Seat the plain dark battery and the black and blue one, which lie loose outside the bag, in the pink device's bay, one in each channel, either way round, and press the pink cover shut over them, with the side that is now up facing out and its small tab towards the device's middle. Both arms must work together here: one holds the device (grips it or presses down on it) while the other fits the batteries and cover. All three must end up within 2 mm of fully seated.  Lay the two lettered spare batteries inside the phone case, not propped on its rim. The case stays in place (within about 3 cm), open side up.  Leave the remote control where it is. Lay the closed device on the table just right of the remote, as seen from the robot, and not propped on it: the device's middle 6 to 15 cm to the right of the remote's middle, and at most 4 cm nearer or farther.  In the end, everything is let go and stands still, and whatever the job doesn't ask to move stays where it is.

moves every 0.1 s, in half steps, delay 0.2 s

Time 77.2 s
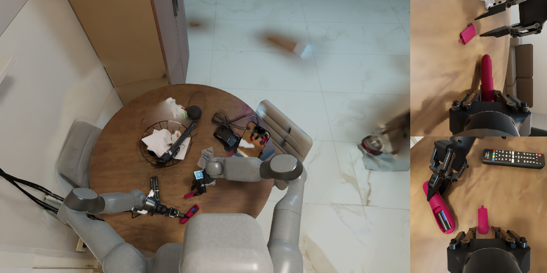C560 R475828343460590484463500593034e575705330 L472825310589542481540409488027e377716298

R500510500
R500510500
R500510498
R502510498e504516496
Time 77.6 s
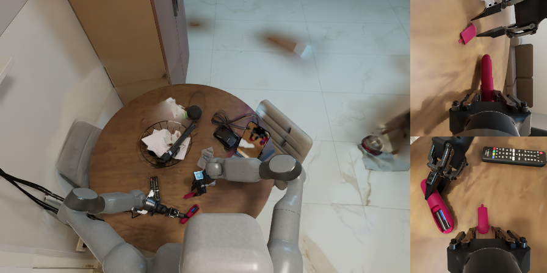C560 R475830343460590484463500593034e575707330 L472825310589542481540409488027e377716298

R502510498e506518497
R504512498
R500500500
hold
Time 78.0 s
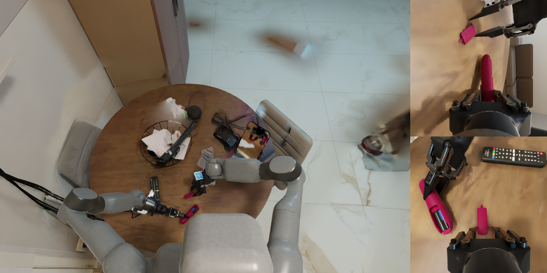C560 R474831343460590484463500593034e575708329 L472825310589542481540409488027e377716298

hold
hold
R500502500500500502481
R500502500500500502481
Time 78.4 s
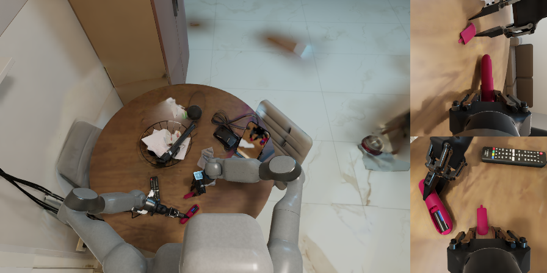C560 R474831343460590484463500593031e575709329 L472825310589542481540409488027e377716298

R502502500500500500486
R502500500500500500489
R502500500500500500489
R502500500500500500489
